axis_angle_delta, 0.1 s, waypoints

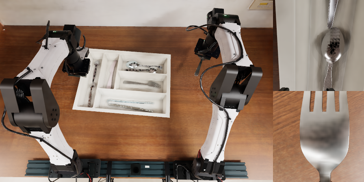R 484 -303 104, 9 -8 -99, -41 -91 4, 8. L 381 248 111, 1 1 -100, -4 -100 -1, 25. Camera 15 2 801, 39 1 -92, 1 -100 0

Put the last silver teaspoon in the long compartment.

right position: -2.1 6.0 2.0; rotation: 0.09 -0.05 0.99 23.2; gripper: 0.0
left position: -3.1 6.0 0.0; rotation: -0.10 -0.40 -0.91 2.5; gripper: 2.5
